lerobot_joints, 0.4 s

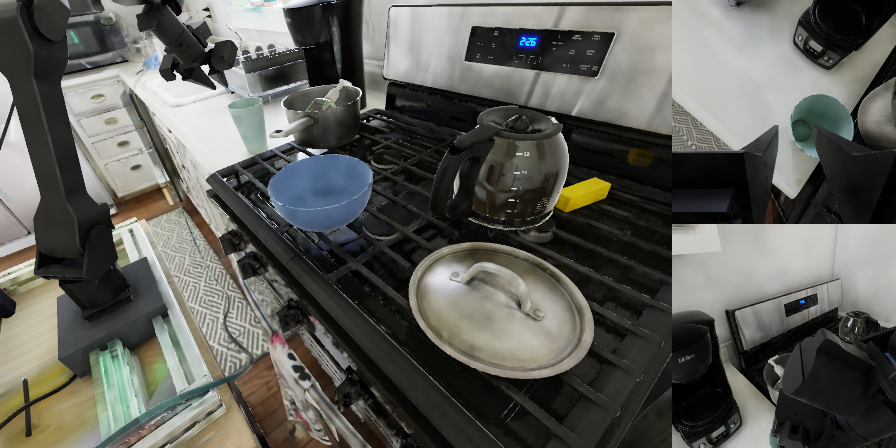R joints 46 114 107 -51 9 3, 370 340 178, 48 26 -84, 62 -78 11, 31. Camera 125 -503 367, 41 67 -61, 80 -59 -11
{"j1.pos": 45.8, "j2.pos": 113.6, "j3.pos": 106.6, "j4.pos": -51.2, "j5.pos": 9.3, "j6.pos": 3.0, "grip.pos": 37}

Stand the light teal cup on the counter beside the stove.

{"j1.pos": 45.9, "j2.pos": 113.4, "j3.pos": 107.6, "j4.pos": -52.3, "j5.pos": 9.4, "j6.pos": 3.0, "grip.pos": 36}
